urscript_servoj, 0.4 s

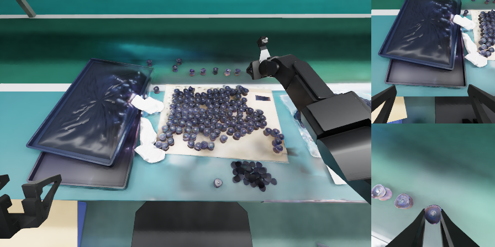R joints -40 20 25 -50 -29 14 39, 755 -245 30, 67 23 -71, 33 -94 0, 20. L joints -30 -2 55 146 51 -25 -85, 277 323 200, 71 0 -70, 0 -100 0, 99. Torso joints 78. Base. Camera 218 25 522, 49 1 -87, 0 -100 -1
servoj([-0.6941, 0.3499, 0.4359, -0.8710, -0.5063, 0.2497, 0.6786]) # right
rq_move(204) # right
servoj([-0.5213, -0.0325, 0.9651, 2.5559, 0.8879, -0.4400, -1.4750]) # left
rq_move(1) # left
set_torso([0.078])
set_base([0.000, 0.000, 0.0000])

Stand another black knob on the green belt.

servoj([-0.7052, 0.3393, 0.4458, -0.8127, -0.4951, 0.2634, 0.6325]) # right
rq_move(219) # right
rq_move(2) # left
set_base([0.000, 0.000, -0.0001])
